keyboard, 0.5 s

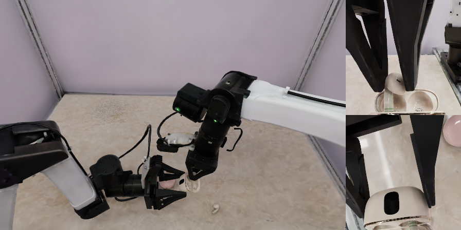R 54 478 326, -24 96 -11, 24 16 96, 17. L 21 516 317, 100 -4 0, 0 -1 -100, 53. Camera 657, 0 66 75, 100 0 0

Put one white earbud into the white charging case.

R> d2 f2 w7 x5 L> f1 x11
